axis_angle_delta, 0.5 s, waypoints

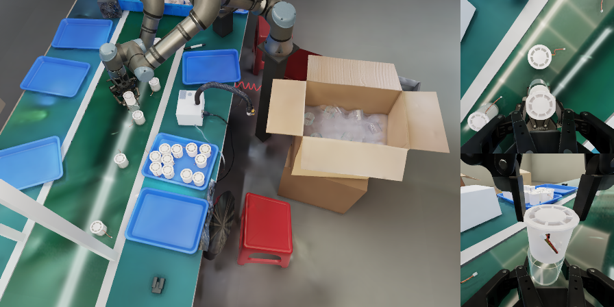R 759 -109 27, 17 86 -49, 98 -19 0, 57. L 760 -110 124, 0 0 -100, 98 -20 0, 56. Camera 1072 1026 1466, -31 -35 -88, -74 67 0

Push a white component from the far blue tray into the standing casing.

right position: 0.0 0.0 0.0; rotation: -0.10 0.98 -0.19 0.1; gripper: 5.7
left position: -0.1 0.1 -2.7; rotation: -0.08 0.93 -0.37 0.2; gripper: 4.6
